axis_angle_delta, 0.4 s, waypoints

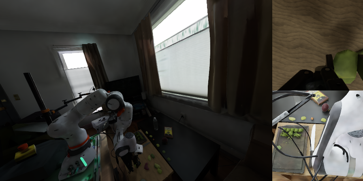R 342 -79 71, -1 4 -100, -26 97 4, 31. Camera 255 -620 885, 37 90 -22, 89 -41 -18

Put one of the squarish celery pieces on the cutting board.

position: 0.2 18.1 2.9; rotation: -0.16 -0.01 -0.99 7.6; gripper: 0.0
